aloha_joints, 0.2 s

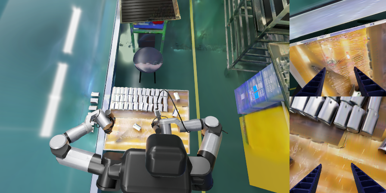R joints -68 -41 76 -126 -41 86 -7, 310 -40 83, 38 12 -92, 31 -95 0, 63. L joints -32 89 -47 -125 76 68 -34, 256 310 84, 0 0 -100, 97 -25 0, 61. Camera 68 48 1319, 34 2 -94, 4 -100 -1
[-0.565, 1.549, -0.813, -2.177, 1.332, 1.186, -0.597, 0.59, -1.180, -0.711, 1.327, -2.198, -0.720, 1.497, -0.122, 0.61]

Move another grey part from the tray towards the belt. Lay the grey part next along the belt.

[-0.599, 1.496, -0.822, -2.186, 1.313, 1.236, -0.619, 0.59, -1.155, -0.737, 1.303, -2.204, -0.716, 1.508, -0.113, 0.62]
